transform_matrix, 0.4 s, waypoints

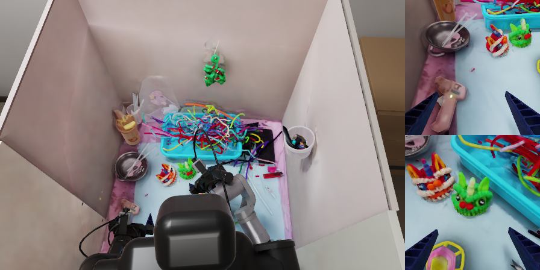R 395 -45 86, 50 40 -77, 62 -78 0, 103. L 247 215 115, 81 -13 -57, -16 -99 0, 103. Camera -20 -38 1319, 44 -2 -90, -7 -100 -1
right matrix: 0.600 0.624 0.501 0.395 0.478 -0.781 0.402 -0.045 0.642 -0.002 -0.767 0.086; gripper: 0.103
left matrix: 0.566 -0.163 0.808 0.247 -0.097 -0.987 -0.131 0.215 0.819 -0.004 -0.574 0.115; gripper: 0.103

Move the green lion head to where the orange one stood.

right matrix: 0.597 0.629 0.497 0.446 0.482 -0.777 0.405 -0.001 0.641 -0.002 -0.767 0.019
